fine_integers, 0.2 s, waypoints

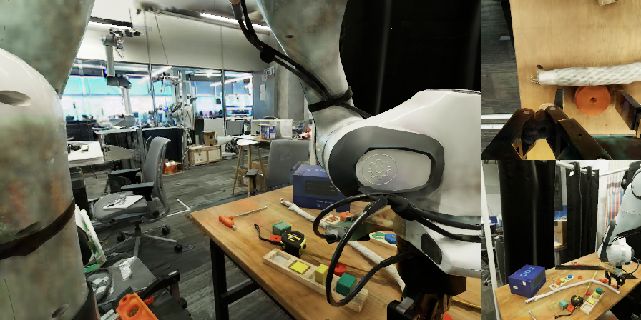R 393 -252 22, 0 2 -100, 99 -16 0, 52. Camera 34 -300 355, 64 74 -21, 75 -66 -3
39294,-25246,2236,-23889,-20269,-208,5250

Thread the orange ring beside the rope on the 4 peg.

39672,-25699,1530,-23955,-20296,-1,5202
